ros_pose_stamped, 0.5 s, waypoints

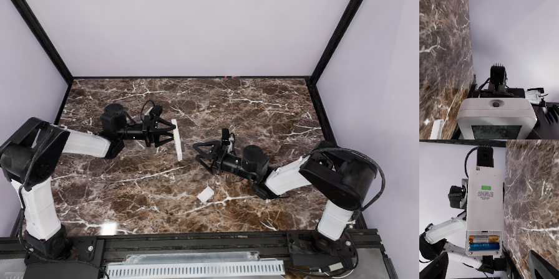R 259 -20 155, 41 91 -6, 3 -8 -100, 78. L 337 66 155, 0 -100 -5, 3 -5 100, 54. Camera -114 -30 838, 52 -3 -85, -3 -100 2
right_pose: {position: {x: 0.2590, y: -0.0205, z: 0.1548}, orientation: {x: -0.715, y: 0.130, z: -0.165, w: 0.666}}
right_gripper: {position: 0.0777}
left_pose: {position: {x: 0.3373, y: 0.0658, z: 0.1551}, orientation: {x: 0.725, y: 0.010, z: -0.011, w: 0.689}}
left_gripper: {position: 0.0544}

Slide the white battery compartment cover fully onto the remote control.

right_pose: {position: {x: 0.2176, y: -0.0513, z: 0.1335}, orientation: {x: -0.820, y: -0.011, z: -0.210, w: 0.532}}
right_gripper: {position: 0.0775}
left_pose: {position: {x: 0.3165, y: 0.0604, z: 0.1228}, orientation: {x: 0.836, y: 0.122, z: -0.038, w: 0.534}}
left_gripper: {position: 0.0380}
